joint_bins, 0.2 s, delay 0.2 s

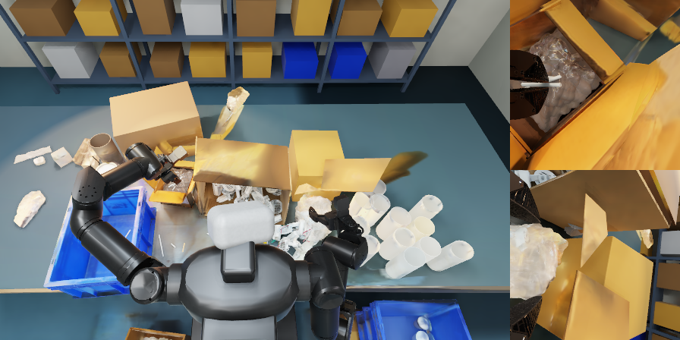R joints 18 -8 -28 -154 19 70 59, 385 -342 216, 81 19 -56, 26 -96 5, 92. L joints 69 128 56 -91 74 47 -14, 559 299 152, 33 -15 -93, -76 -62 -17, 4. Camera -189 -20 1315, 56 -3 -82, -3 -100 2

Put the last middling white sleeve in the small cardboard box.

128 128 128 128 128 128 128 255 128 128 128 128 128 129 128 56
